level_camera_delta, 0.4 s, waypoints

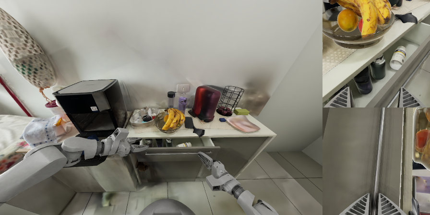R 264 639 383, -33 26 91, -9 -96 25, 9. L -127 507 382, 62 59 52, 64 0 -77, 69. Base. Camera 605, -1 53 85, 100 2 0

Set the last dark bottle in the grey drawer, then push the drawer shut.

R499500552500500500491 L500500500500500500501 B500500500
